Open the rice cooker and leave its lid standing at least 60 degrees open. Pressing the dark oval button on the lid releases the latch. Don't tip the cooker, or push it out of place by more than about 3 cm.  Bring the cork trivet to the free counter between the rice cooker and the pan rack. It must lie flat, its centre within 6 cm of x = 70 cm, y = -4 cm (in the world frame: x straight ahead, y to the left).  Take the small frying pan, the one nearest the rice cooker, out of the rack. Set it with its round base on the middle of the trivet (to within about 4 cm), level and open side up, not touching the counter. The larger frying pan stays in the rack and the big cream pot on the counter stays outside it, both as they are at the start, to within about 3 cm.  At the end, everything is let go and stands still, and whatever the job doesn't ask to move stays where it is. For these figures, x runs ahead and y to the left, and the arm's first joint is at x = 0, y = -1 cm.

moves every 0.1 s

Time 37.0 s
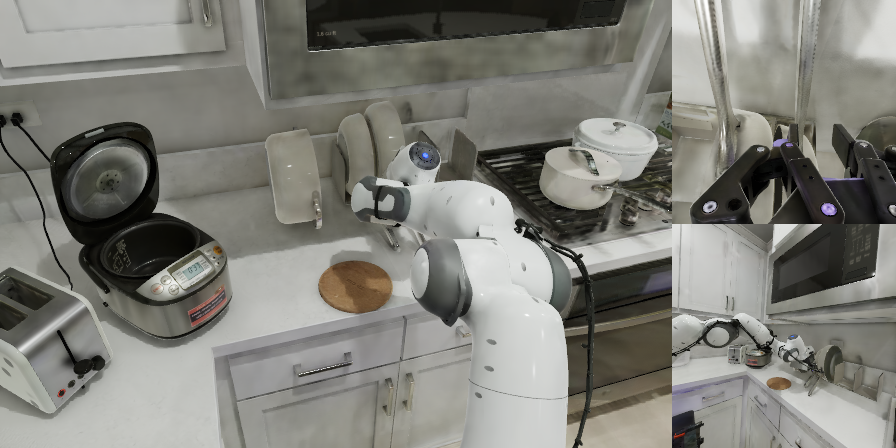C535 R528675526481576563407507463034e553606372

R495522542505501501500
R496520537504501501500
R497520533504501501500
R498516527
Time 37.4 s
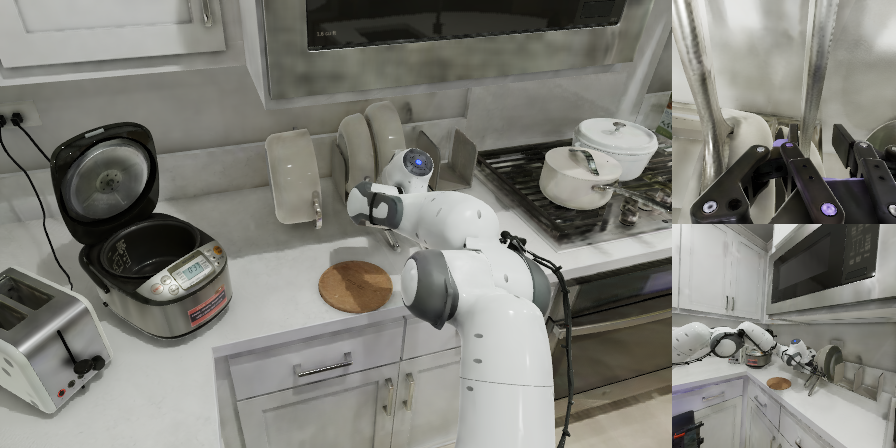C535 R526681535480574565407508463034e551617379

R500513522
R501509517502501500467
R502506513501501500467
R503504510501501500470
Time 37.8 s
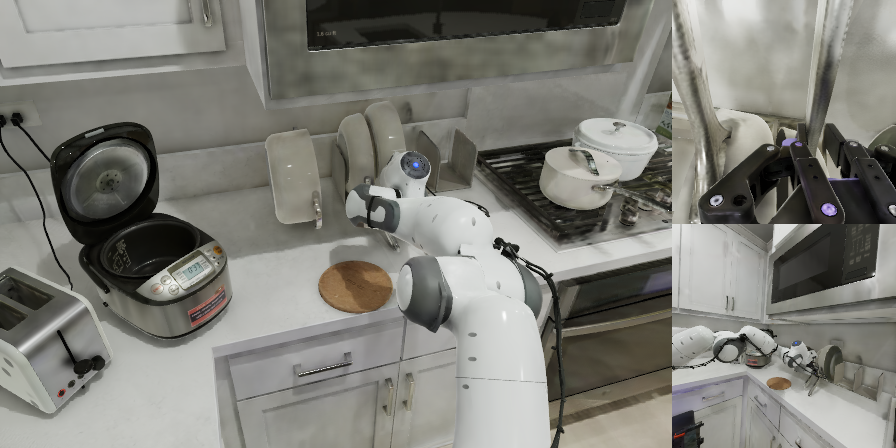C535 R526683538481573566407509463015e550621381

R503504508501500500481
R499505507501500501490
R499505506501500501490
R499505506501500501490
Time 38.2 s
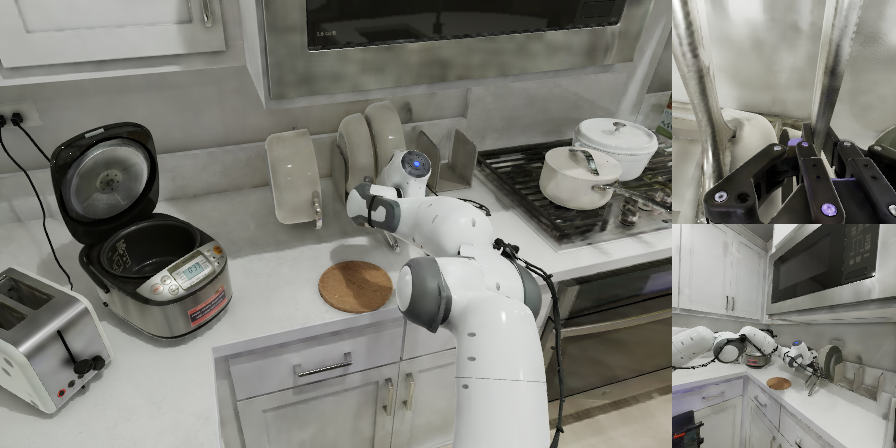C535 R526683539481573566407509464011e550622381

R499505506
R499505504
R499505503
R500505501
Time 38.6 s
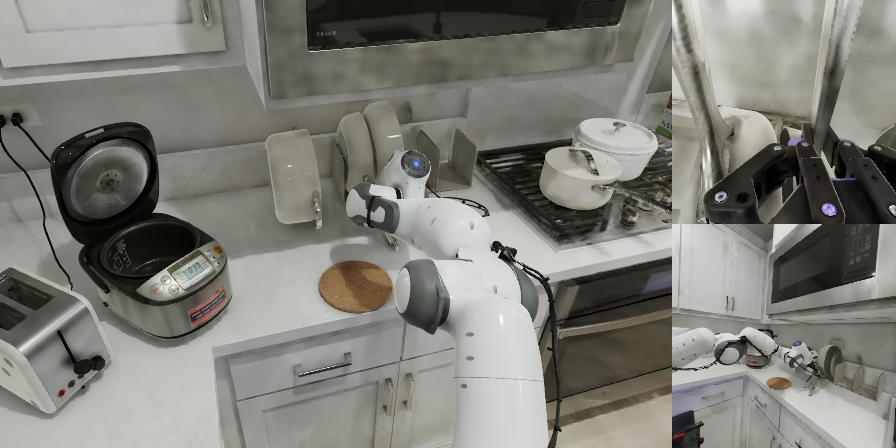C535 R526683540481572566407509464011e550624382

R500505500
R501505498
R501505498
R501505498
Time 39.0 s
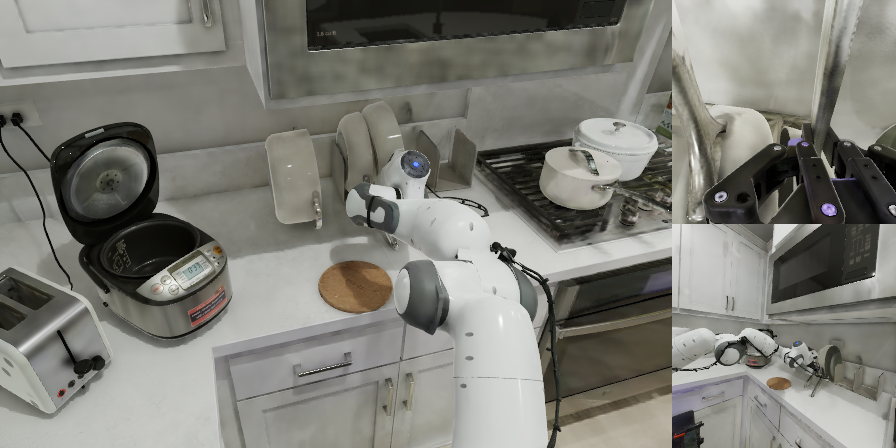C535 R526683541481572567407508464011e550625382

R501505498
R501505498
R501505498
R501505497
R501505497
R501505497
R501505497
R501505497
R501505497
R501500496
R501495494500499502490
R502482490502499503490
R502469486504499505490
R502457484505498506490
R502445482506498507490
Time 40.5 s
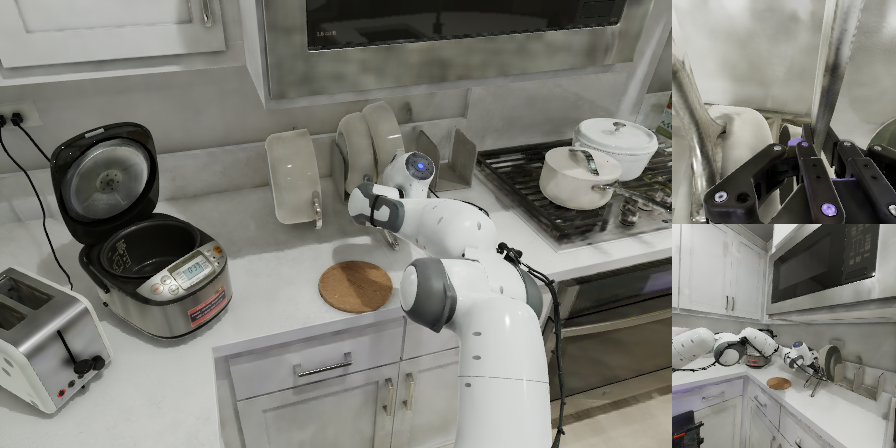C535 R526682540478571567407506463011e552624382

R503436481506499506490
R504432480506499505490
R504435478505500503490
R505439478504500502490
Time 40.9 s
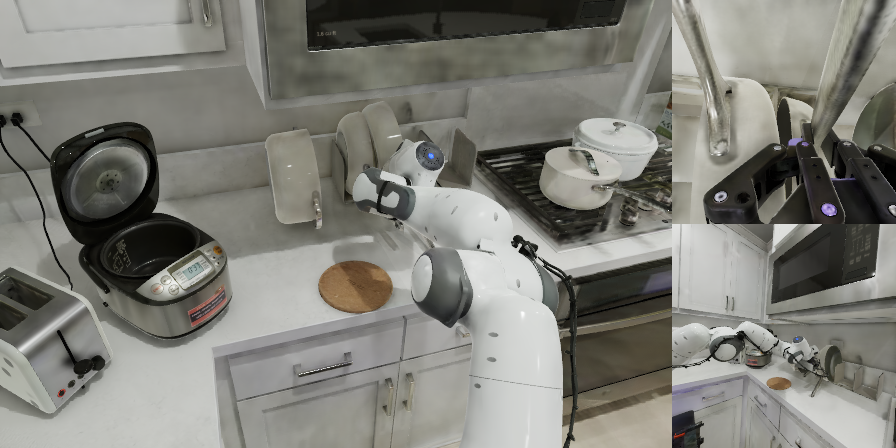C535 R526669538473567569407502462011e555617379

R505449479
R505459480
R504470481
R504477482
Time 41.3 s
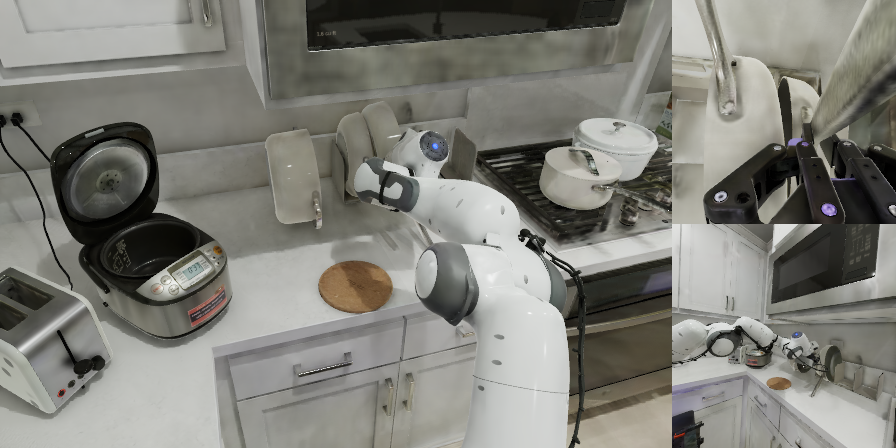C535 R527662537473565571407502462011e556613376

R503480483
R503481484
R503481484
R503481484
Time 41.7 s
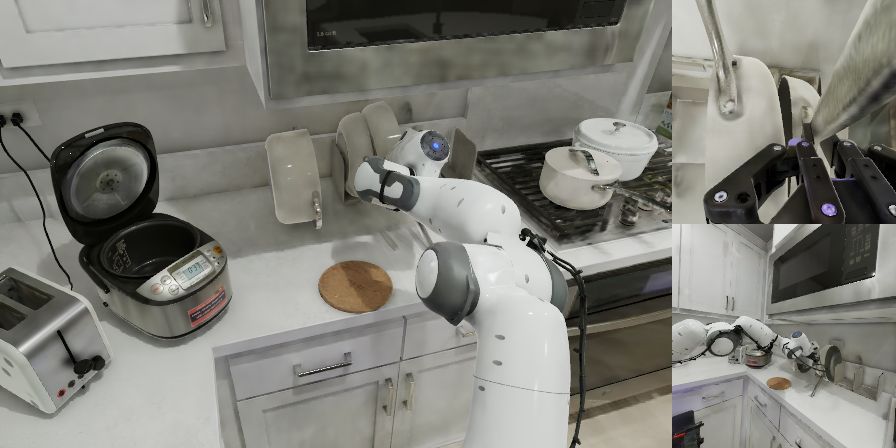C535 R527661536472565571407501463011e556612376

R503482484
R501486486
R500491489
R498498492
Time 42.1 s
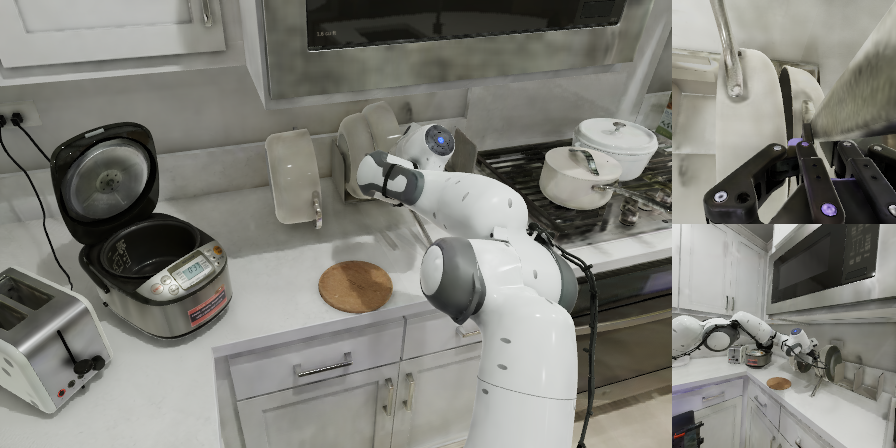C535 R528657534473565571407502463011e557608373

R497503495
R497506498
R497506501
R498506501
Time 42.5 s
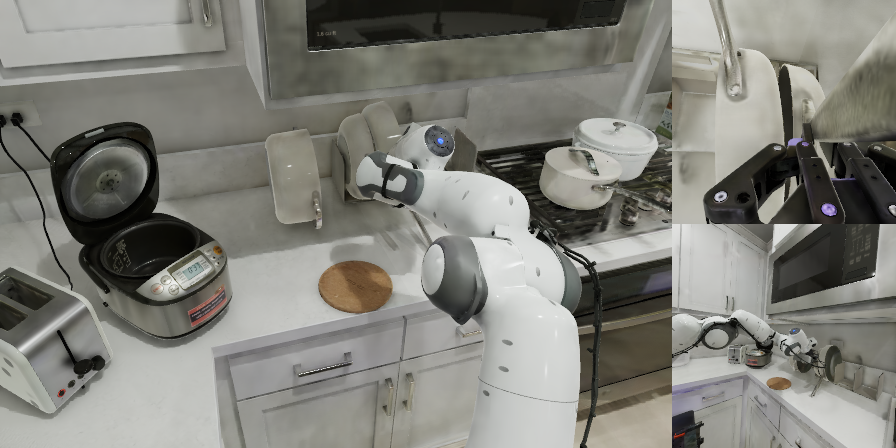C535 R528656532473564572407503463010e557605371

R498506501
R498505501
R498505502
R498505502
R498505502
R498505502
R499505496
R501504491498499500490
R505502475497499500490
R509500460496500499490
R514494441494500499490
R519487426493501498490
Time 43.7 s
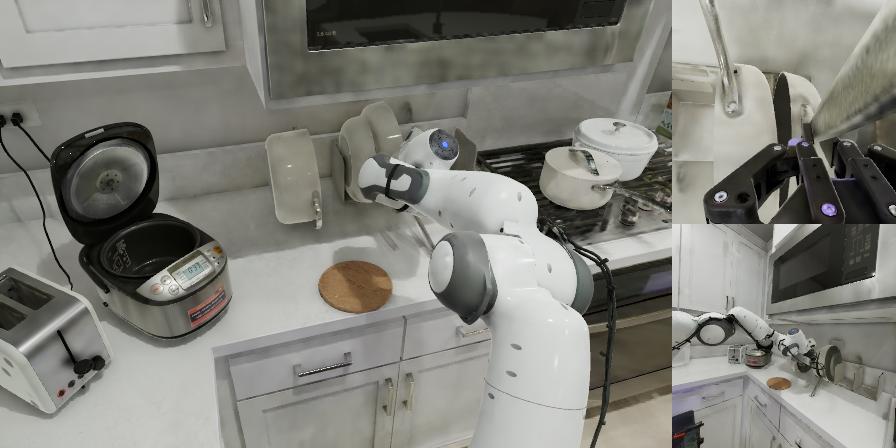C535 R528658527472566569408501461011e558602369

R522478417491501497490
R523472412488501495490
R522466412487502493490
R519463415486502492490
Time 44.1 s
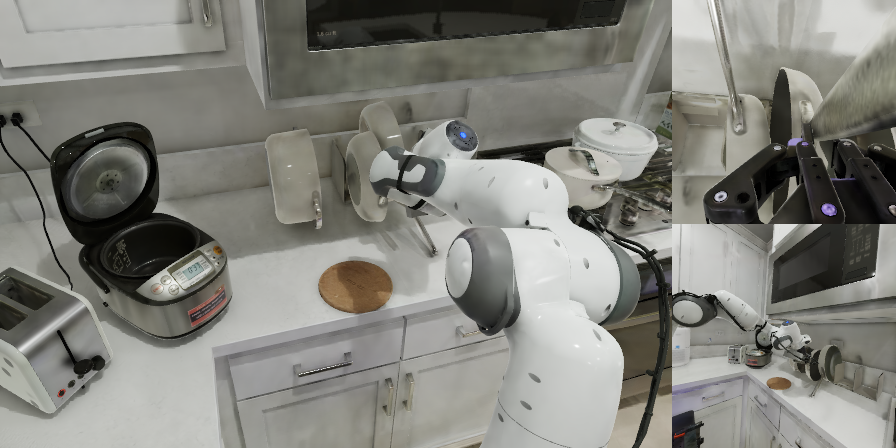C535 R535653505473576560408499460011e559587351

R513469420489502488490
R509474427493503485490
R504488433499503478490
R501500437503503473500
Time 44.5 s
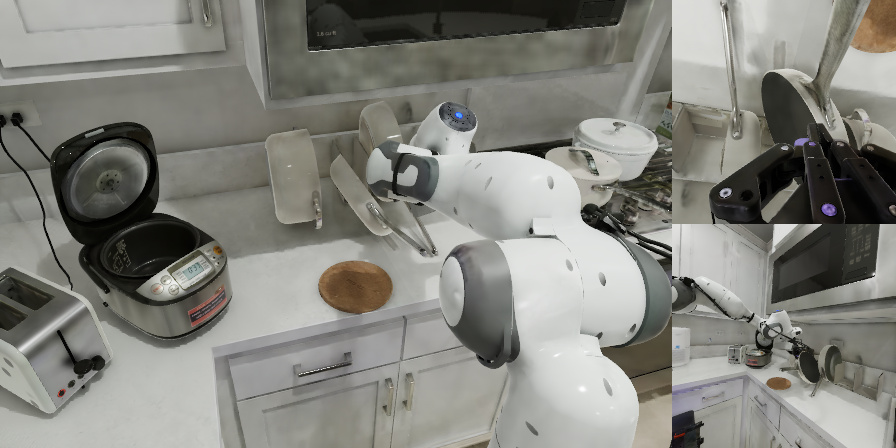C535 R535647486485583554410511459000e553578335

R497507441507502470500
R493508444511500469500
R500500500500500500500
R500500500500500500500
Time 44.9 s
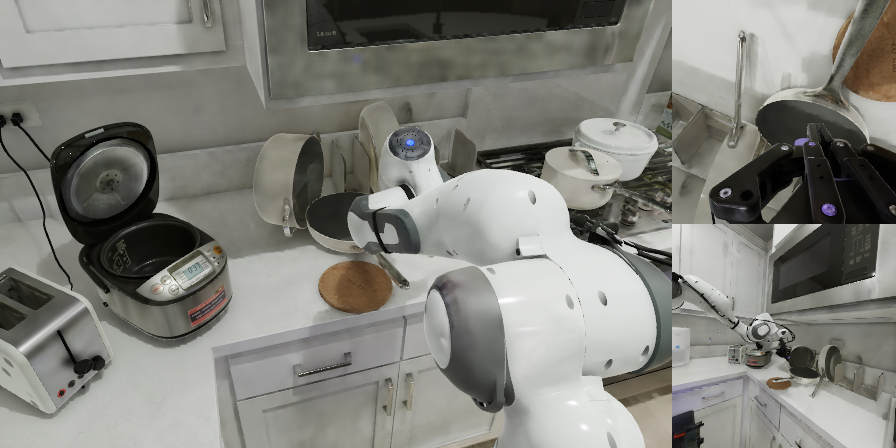C535 R532651474504582557415533458000e548574324

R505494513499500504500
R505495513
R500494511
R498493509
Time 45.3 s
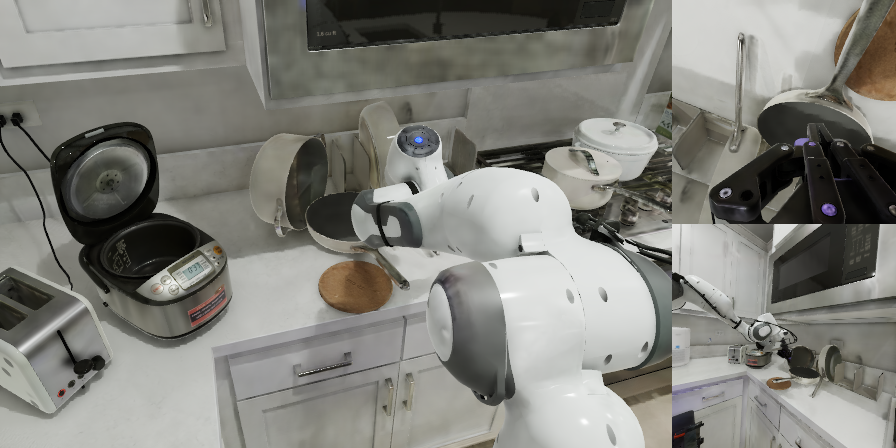C535 R534652476502583556414530459000e549575326

R497491507
R498491507
R498492506
R499495504
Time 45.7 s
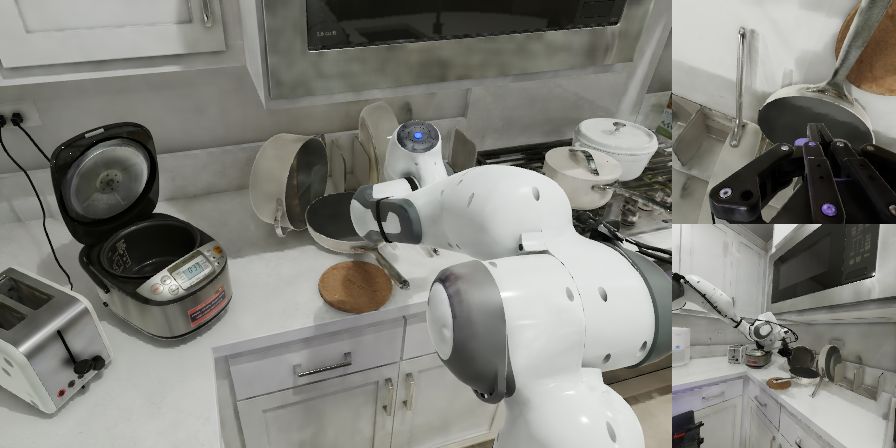C535 R534650477501583556414530458000e549575326

R500499502
hold
hold
hold
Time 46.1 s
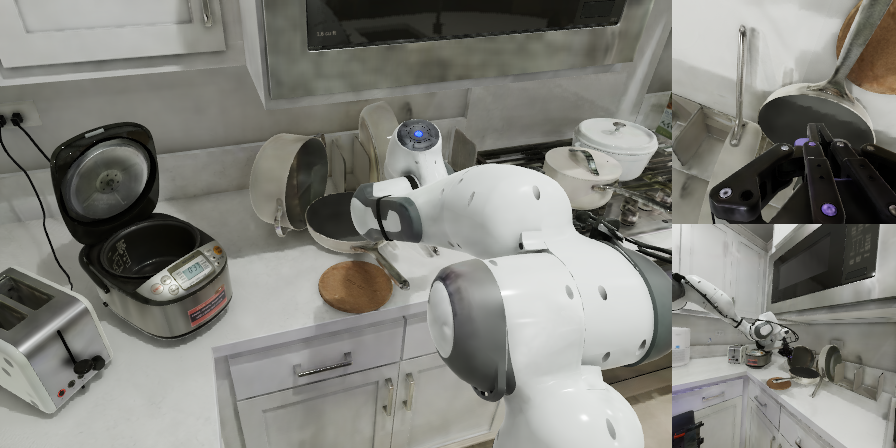C535 R534650477501583556414530458000e549575327

hold
hold
hold
R501502500499502504539
R502504501498503509539
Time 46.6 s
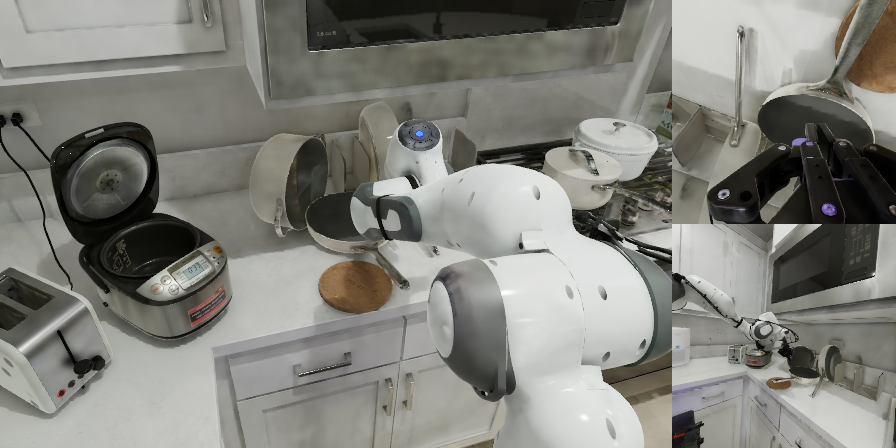C535 R533650477500583556413527459009e549575327

R504511502493506520535
R506517504489508529526
R507521507487510537516
R508522511486511541507
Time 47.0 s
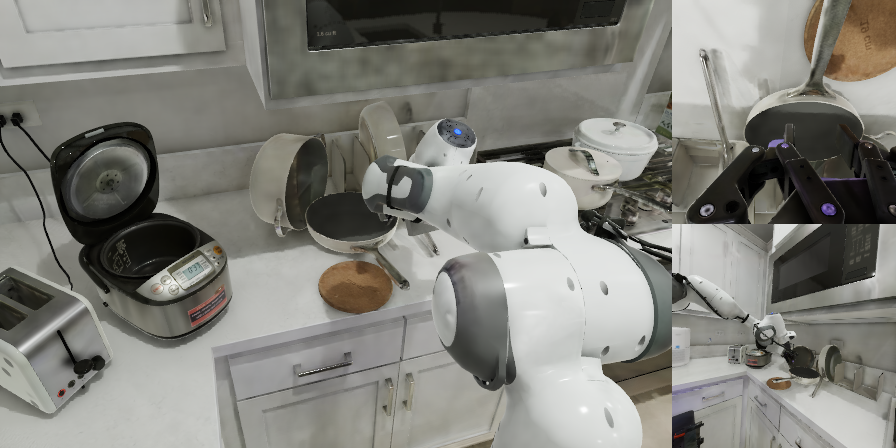C535 R534655477478585547406495466040e551576330

R509523512485512543500
R510523513484512543500
R509523514484512543500
R509522515484512544500
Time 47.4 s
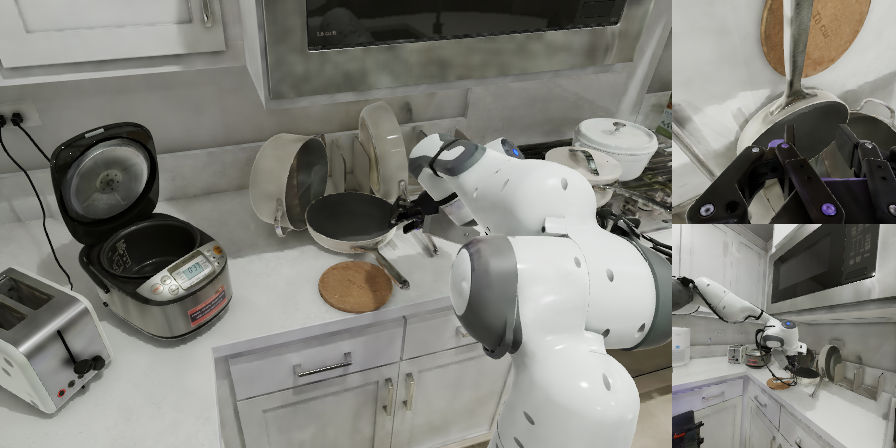C535 R536661478450577539414454479040e557579338

R506524515485512543500
R504527514485512542500
R499531513485512541500
R494534512485511539500
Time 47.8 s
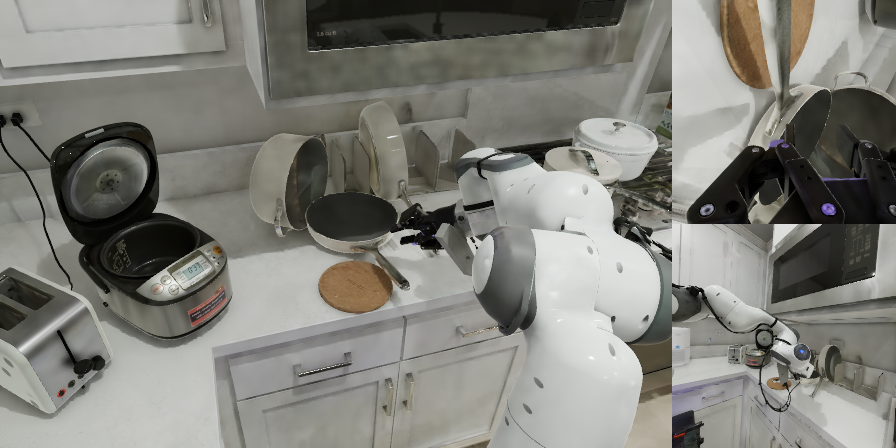C535 R536670481422551537445416501040e567587349

R490536511485511537500
R487537511486510535500
R489530509488508528500
R493522507491506522500
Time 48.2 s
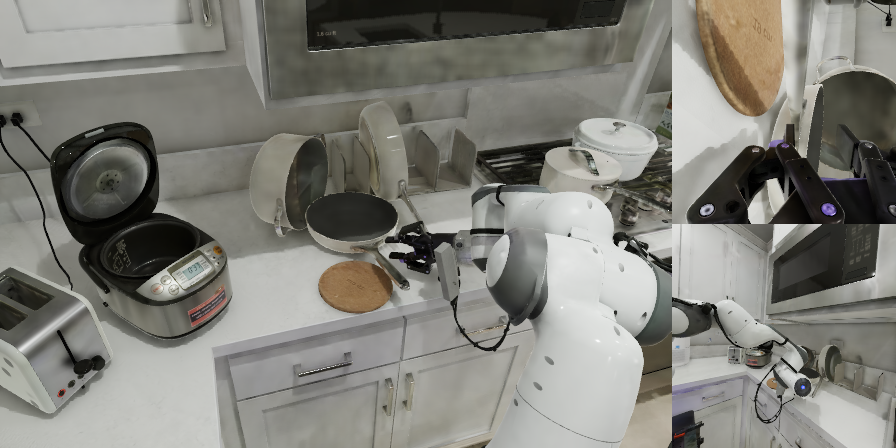C535 R532680483413530539474405515040e574595357

R498511505494504513500
R501502503496502507500
R502498502497501503500
R502497500498501502500
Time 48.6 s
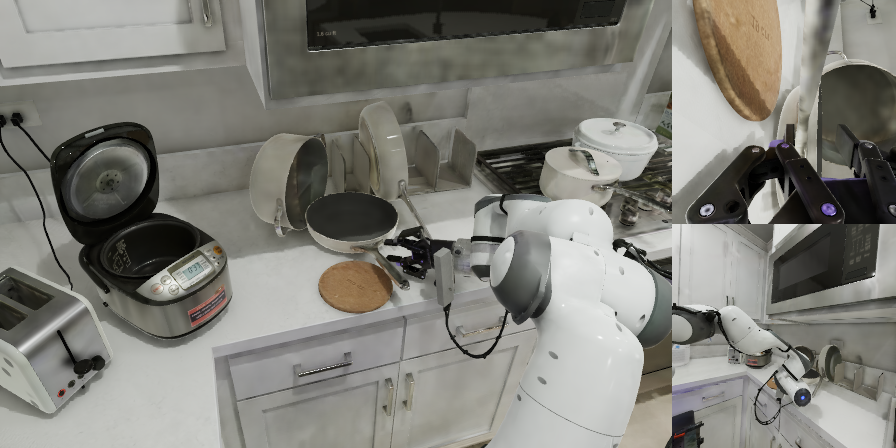C535 R531682485411522541483403518040e577599360

R502499499497501502500
R502501498497501502500
R503502497497501501500
R502502497497501501500
